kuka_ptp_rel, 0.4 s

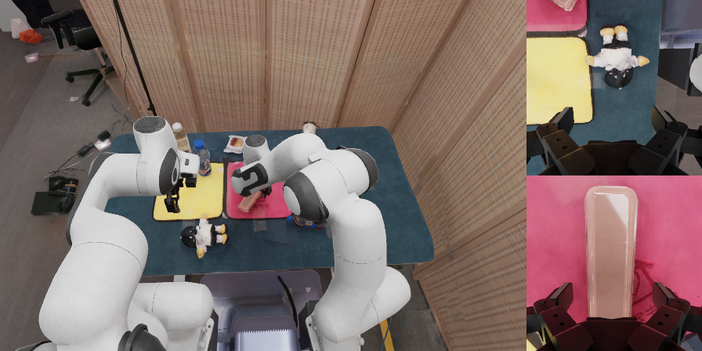R joints 25 30 2 -120 -1 149 13, 509 15 23, -2 0 -100, -51 -86 1, 85. L joints 1 -41 0 -154 1 112 45, 324 257 302, -2 2 -100, -100 -1 2, 85. Camera -133 17 1120, 55 -3 -83, -2 -100 2

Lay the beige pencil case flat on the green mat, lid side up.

R: PTP_REL {A1 -0.29, A2 0.06, A3 0.22, A4 0.22, A5 0.16, A6 -0.42, A7 -0.24}
R: GRIP(81.0)
